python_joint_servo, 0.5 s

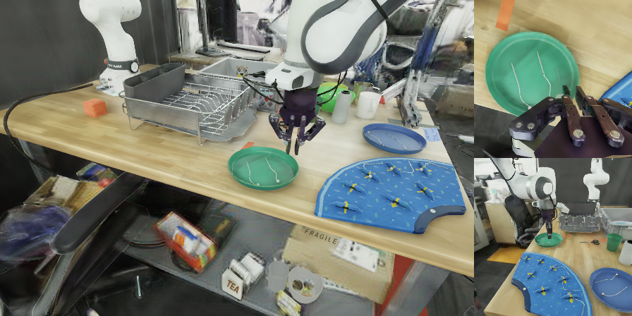R joints -6 40 19 -103 -18 139 -126, 632 138 73, 0 0 -100, -51 -86 0, 16. Camera 179 524 414, 75 -38 -54, -44 -90 2
arm.servo_j([-0.102, 0.706, 0.340, -1.799, -0.320, 2.434, -2.204])
arm.gripper.move(0.016)

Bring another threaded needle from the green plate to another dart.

arm.servo_j([-0.047, 0.883, 0.357, -1.572, -0.384, 2.362, -2.391])
